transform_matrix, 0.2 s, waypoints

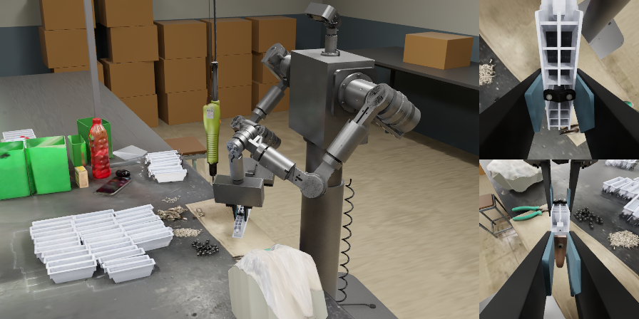R 342 98 115, 44 68 -58, 84 -54 1, 11. L 393 177 95, -18 -29 -94, -84 54 -1, 24. Camera 942 1678 871, -32 -88 -34, -94 34 0
right matrix: 0.314 0.840 0.443 0.342 0.493 -0.543 0.680 0.098 0.811 0.005 -0.585 0.115; gripper: 0.011
left matrix: -0.515 -0.838 -0.178 0.393 -0.788 0.545 -0.287 0.177 0.338 -0.008 -0.941 0.095; gripper: 0.024

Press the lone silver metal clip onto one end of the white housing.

right matrix: 0.313 0.840 0.444 0.344 0.491 -0.543 0.681 0.100 0.813 0.004 -0.582 0.114; gripper: 0.000
left matrix: -0.514 -0.839 -0.177 0.393 -0.788 0.544 -0.287 0.177 0.337 -0.008 -0.941 0.095; gripper: 0.014
